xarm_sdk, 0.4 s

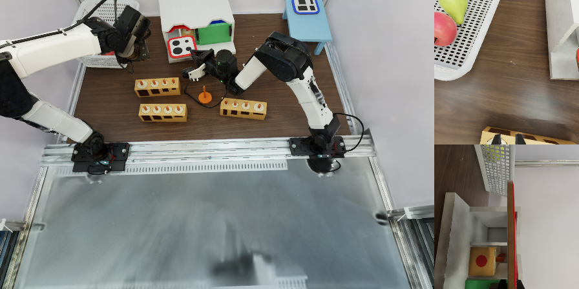R 390 56 95, 70 71 -2, 1 1 100, 5. L 317 254 172, 65 16 -74, 22 -97 -2, 9. Camera -291 -23 746, 39 -1 -92, -3 -100 0
right.set_servo_cartesian([390.2, 55.8, 95.0, 91.1, 0.1, 135.3])
right.set_gripper_position(46)
left.set_servo_cartesian([316.8, 253.9, 171.7, -178.6, -42.0, 11.8])
left.set_gripper_position(90)

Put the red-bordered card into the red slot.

right.set_servo_cartesian([397.3, 59.2, 92.9, 91.5, 0.0, 133.5])
right.set_gripper_position(0)
left.set_servo_cartesian([316.8, 253.8, 171.8, -178.5, -42.0, 11.8])
left.set_gripper_position(84)
